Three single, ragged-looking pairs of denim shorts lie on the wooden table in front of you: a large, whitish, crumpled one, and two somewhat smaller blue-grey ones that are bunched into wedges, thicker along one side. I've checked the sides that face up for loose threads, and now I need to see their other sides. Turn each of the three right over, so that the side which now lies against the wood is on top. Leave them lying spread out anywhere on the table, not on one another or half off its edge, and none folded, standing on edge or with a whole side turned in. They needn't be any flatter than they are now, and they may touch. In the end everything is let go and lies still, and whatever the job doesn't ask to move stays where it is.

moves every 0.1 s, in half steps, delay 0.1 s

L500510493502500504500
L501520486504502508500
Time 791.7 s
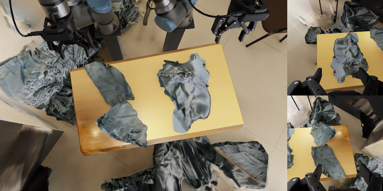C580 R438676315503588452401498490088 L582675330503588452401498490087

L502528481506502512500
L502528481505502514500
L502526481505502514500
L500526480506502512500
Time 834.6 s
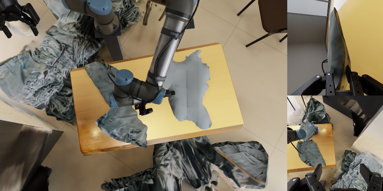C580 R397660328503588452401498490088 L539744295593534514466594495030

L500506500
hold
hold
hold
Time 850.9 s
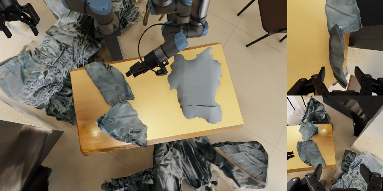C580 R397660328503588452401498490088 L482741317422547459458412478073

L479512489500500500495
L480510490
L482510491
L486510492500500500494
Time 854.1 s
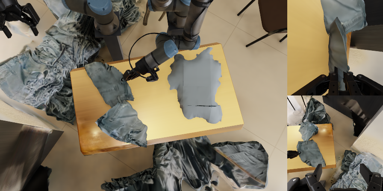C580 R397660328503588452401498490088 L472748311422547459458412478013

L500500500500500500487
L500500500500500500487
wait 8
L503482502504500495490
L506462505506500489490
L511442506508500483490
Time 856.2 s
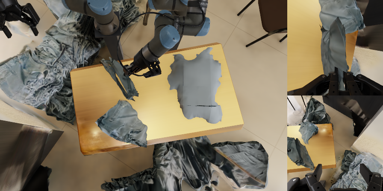C580 R397660328503588452401498490088 L479726312441575470434433466012

hold
hold
hold
hold
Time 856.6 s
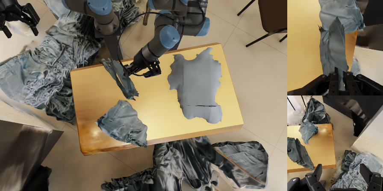C580 R397660328503588452401498490088 L479726313440574470434433466012

L513494500501502498490
L523492500501502496490
L531486499502504494490
L532486497
L528488496502504497490
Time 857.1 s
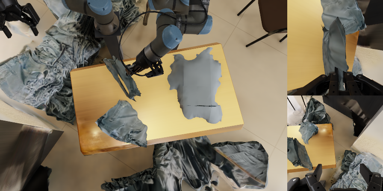C580 R397660328503588452401498490088 L483724313442576472431435467012

L527490498
L525490497501504496490
L532488494501504496490
L532488494502504494490
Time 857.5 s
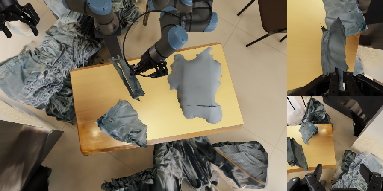C580 R397660328503588452401498490088 L488723312443578474429437467012

L532490494501504496490
L531492496501504496490
L532494494501504496490
L535496494501504496490
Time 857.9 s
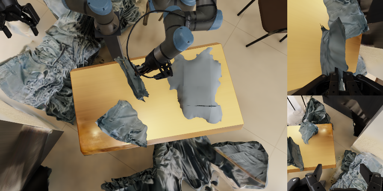C580 R397660328503588452401498490088 L493722312444579476427439468012

L535496494501504496490
L535496494501506496490
L525496494
L525498494501504496490
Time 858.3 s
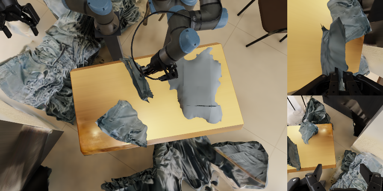C580 R397660328503588452401498490088 L499721311445581478425441470012

L528500494501504496490
L536498492502504494490
L536498492501504496490
L533498493501504496490
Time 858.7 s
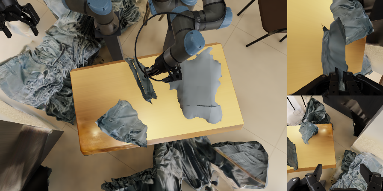C580 R397660328503588452401498490088 L505721310447583481422444472012

L528500494501504496490
L528500494502504497490
L529500495502504497490
L533498493501506496490
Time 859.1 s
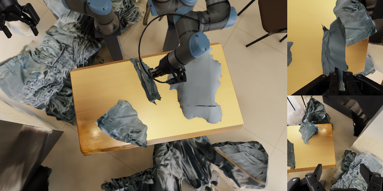C580 R397660328503588452401498490088 L510721309448584483421445473012

L533498493502506494490
L535500491502506494490
L528500494
L526502495500504497490
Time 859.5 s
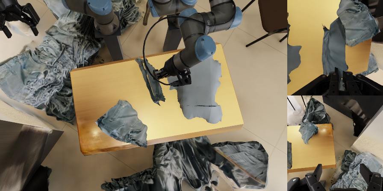C580 R397660328503588452401498490088 L515721308450585485418448475012

L528502496501504496490
L535502494501504496490
L535502494502504494490
L526502495
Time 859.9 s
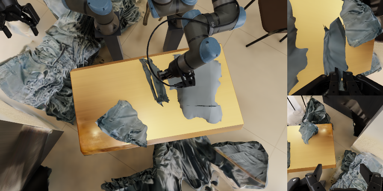C580 R397660328503588452401498490088 L520722307452586487417450477011

L526504495
L528506496502502497490
L534508496501504496490
L525506497501504496490
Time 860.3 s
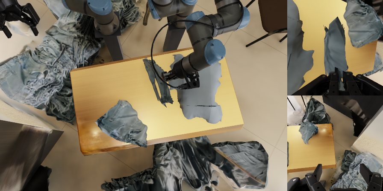C580 R397660328503588452401498490088 L525723306453588488415452478011

L524512498501502496490
L524516498502502494490
L525520497502504494490
L512524497502504491490
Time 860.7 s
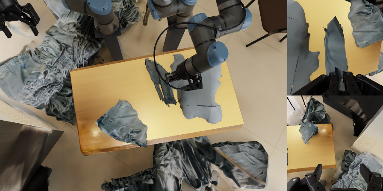C580 R397660328503588452401498490088 L529725306456589490413454479011

L498528496503502487490
L490526497504502485490
L482520497505502481490
L477512497507502475490
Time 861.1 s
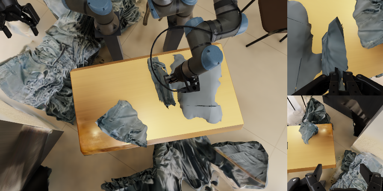C580 R397660328503588452401498490088 L529730305462592492410461480011

L471508495506500472490
L471506495508500471490
L469504494506500472490
L469502494505500471490
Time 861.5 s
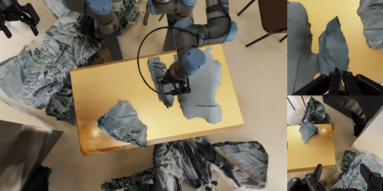C580 R397660328503588452401498490088 L525731304478598496405478479010

L471504495508500471490
L471504495506500469490
L474504495508500471490
L472506496506500472490
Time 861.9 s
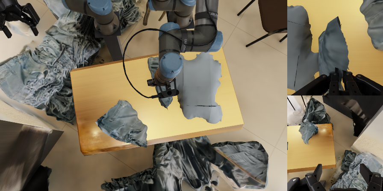C580 R397660328503588452401498490088 L519732303499600500402499479010

L474508495508500471490
L474508495506500472490
L478508496505500474490
L480508497506500476490
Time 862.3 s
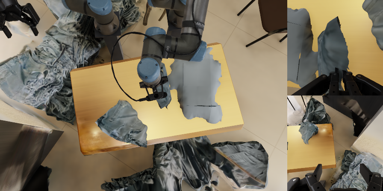C580 R397660328503588452401498490088 L515733302514599504403515479010

L480508497506500476490
L481508498506500479490
L484506498505500481490
L486506499503500482490
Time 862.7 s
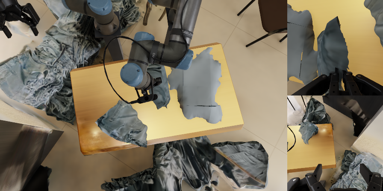C580 R397660328503588452401498490088 L512735302528596507406529480010

L487506497502500484490
L487506497503500487490
L488504499503500487490
L488502499503500490490
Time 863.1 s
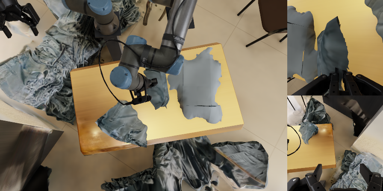C580 R397660328503588452401498490088 L509736301537592509410539481010

L491502498502500491490
L491502498502500491490
L493502500502500491490
L493502500502500491490
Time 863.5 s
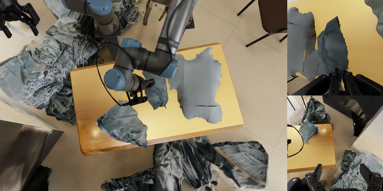C580 R397660328503588452401498490088 L508736301542590510412543481010

L494502498502500494490
L494502498500500493490
L496502499502500494490
L496502499500500493490
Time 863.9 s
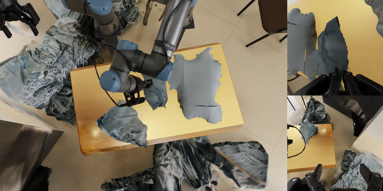C580 R397660328503588452401498490088 L507737301546588511414547481010

L496502499502500494490
L493502500500500493490
L493502500
L493502500502500494490
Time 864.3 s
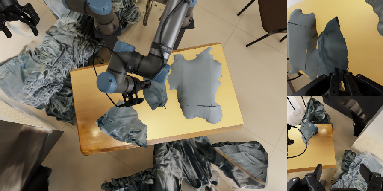C580 R397660328503588452401498490088 L506737301549586511416551482010

L496500499502500494490
L496500499502500494490
L496500499499500494490
L496502499
